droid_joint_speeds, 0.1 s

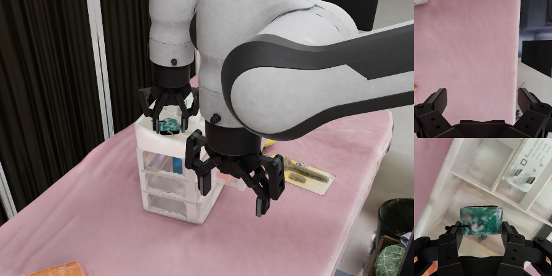R joints 6 20 20 -103 -7 126 35, 596 26 233, 5 6 -100, -78 -63 -8, 46. L joints -1 -40 0 -153 -1 113 45, 332 245 309, -1 -1 -100, -100 1 1, 85. Camera 114 689 760, 42 -71 -57, -87 -50 -1

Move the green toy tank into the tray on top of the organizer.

[0.00, 0.03, -0.01, -0.04, -0.01, 0.07, 0.00, 0.92, 0.00, 0.00, 0.00, 0.00, 0.00, 0.00, 0.00, 0.00]
